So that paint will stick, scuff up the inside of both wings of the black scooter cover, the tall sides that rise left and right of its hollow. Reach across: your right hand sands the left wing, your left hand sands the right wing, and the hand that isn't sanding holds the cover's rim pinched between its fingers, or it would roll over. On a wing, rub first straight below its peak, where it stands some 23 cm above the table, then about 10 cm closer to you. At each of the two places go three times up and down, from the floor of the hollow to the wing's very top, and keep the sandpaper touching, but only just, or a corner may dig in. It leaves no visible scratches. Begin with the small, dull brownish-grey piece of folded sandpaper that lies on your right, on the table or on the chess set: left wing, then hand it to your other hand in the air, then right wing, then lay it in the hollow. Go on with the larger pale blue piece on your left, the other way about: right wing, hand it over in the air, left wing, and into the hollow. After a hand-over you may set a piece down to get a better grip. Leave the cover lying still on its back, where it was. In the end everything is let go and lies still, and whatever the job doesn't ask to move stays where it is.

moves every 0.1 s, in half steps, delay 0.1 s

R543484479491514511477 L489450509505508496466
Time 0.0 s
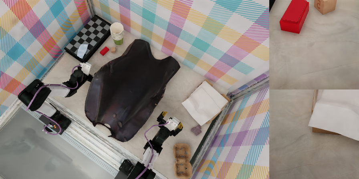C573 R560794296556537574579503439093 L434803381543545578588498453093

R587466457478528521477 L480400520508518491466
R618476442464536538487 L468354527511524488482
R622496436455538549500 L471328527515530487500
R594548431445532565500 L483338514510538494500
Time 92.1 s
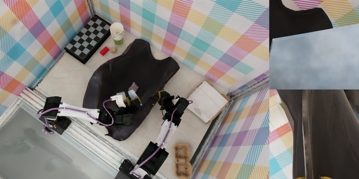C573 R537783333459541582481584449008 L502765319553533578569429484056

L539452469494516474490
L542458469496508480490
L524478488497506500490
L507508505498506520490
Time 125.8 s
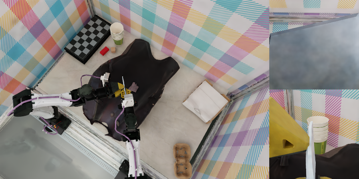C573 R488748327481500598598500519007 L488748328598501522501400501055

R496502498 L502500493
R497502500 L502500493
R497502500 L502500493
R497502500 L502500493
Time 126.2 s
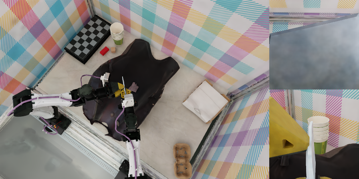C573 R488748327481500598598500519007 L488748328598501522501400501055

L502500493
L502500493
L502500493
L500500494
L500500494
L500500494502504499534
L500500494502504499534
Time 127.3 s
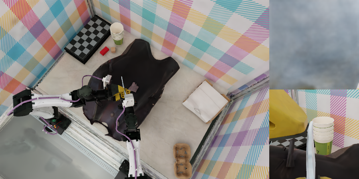C573 R488747327478500598598504522007 L489746322599498513498400500088

R506504500500504494494 L365508533500486506500
R506504500500504494494 L366522527498488507500
R504504502500504494494 L420546520496492514500
R504504502 L467566517494494521500
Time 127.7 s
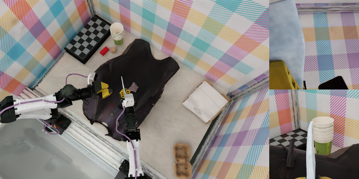C573 R488747327478500598598503522007 L467740325598490517490401497088

R503504500 L499564514493496522500
R503504500 L501558517493494519500
R500504500 L500554518493492516500
L500552521493492516500
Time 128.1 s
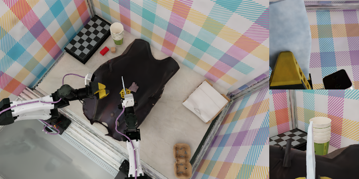C573 R488747327480500598598501520007 L467741324598492515493400498088

R500504500 L500544518495492515500
L502528514495494510500
L501514507498496504500
L500506506
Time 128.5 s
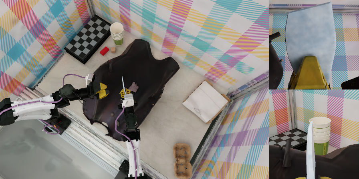C573 R488747327480500598598501520007 L467747326599499517499400500088

L500500506
L500496506
L500496506
L500494503
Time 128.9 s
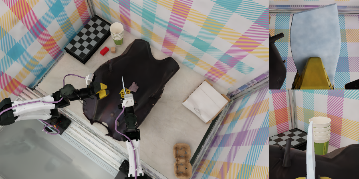C573 R488747327480500598598501520007 L467748326598500518500400500088

L498494501
L500494500
L500494500
L499494498
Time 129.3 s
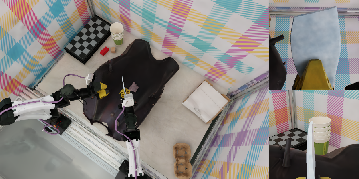C573 R488747327480500598598501520007 L467748327598500518500400500088

L500494500
L498472538504494499472
L498448578508486501472
L484428611513482502484
L472414613517486504500
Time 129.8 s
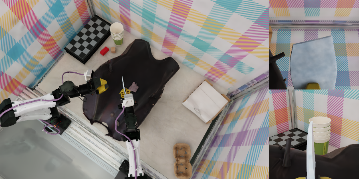C573 R488747327480500598598501520007 L465746336596501527501400499061

R488520502481506521493 L441424595516486507500
R480540504463514540493 L420440579516488510500
R473552505449524557493 L414488575504488517500
R475546508444532564494 L415516580497488524500
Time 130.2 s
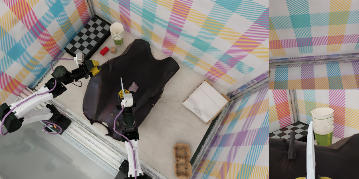C573 R485752327481508598598511518007 L454735358590500544504400492060

R481542511445544565494 L444548582484498527500
R484548509444552564494 L471572583473506530500
R485560504443560559494 L506598579461518531500
R489564499443568554494 L524612571456526529500
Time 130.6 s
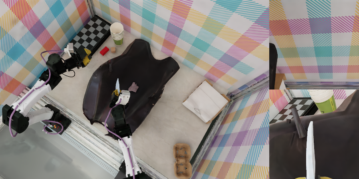C573 R477759329492532594589544492007 L443746378583519552520402505060

R495568497448576544494 L534608565454532523500
R501570492452584536494 L536604564455532518500
R510576487461592522494 L541604560454534510500
R516578481467598510494 L544606555454536508500
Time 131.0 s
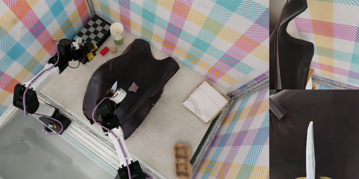C573 R471768331509552585574554459007 L446764392584539538532408523060

R526582475478596495494 L566596510454544502500
R535582473486594483494 L588584467457552499500
R545590467493570480494 L594544423469552495500
R547594466497546481494 L599512400479548494500
